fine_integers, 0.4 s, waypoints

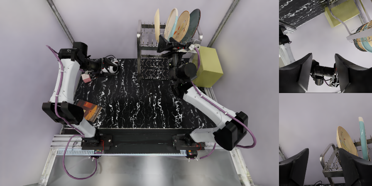R 378 -112 510, 84 8 54, 34 -86 -39, 60. L 331 165 343, 26 -69 -67, 90 -9 43, 47. Camera -119 10 853, 51 1 -86, 0 -100 -1
37791,-11196,51033,-12818,2472,-22883,6042,33136,16459,34339,18511,14119,-2979,4659

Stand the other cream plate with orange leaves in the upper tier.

38345,-10829,50258,-13101,2387,-22805,6156,33135,16450,34332,18523,14125,-3000,4642
